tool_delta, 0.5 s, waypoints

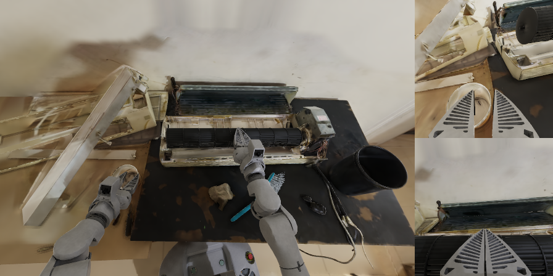R 161 637 396, -10 29 95, 99 10 8, 0. L -296 720 211, 1 66 75, 99 12 -12, 41. Base. Camera 798, 3 87 49, 100 -4 0

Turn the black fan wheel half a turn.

R488499472500520500500 L500500500500500500502 B500500500
